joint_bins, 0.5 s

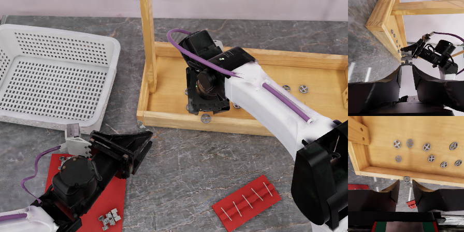R joints 32 122 106 -53 12 25, 404 -63 89, 40 3 -92, 9 -100 1, 38. L joints -38 81 15 54 -11 -92, 296 72 133, 88 -44 -20, 18 -9 98, 31. Camera -23 -3 841, 47 2 -88, 3 -100 0

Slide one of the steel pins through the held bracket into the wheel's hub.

138 99 85 121 115 107 89 128 128 128 128 128 128 0
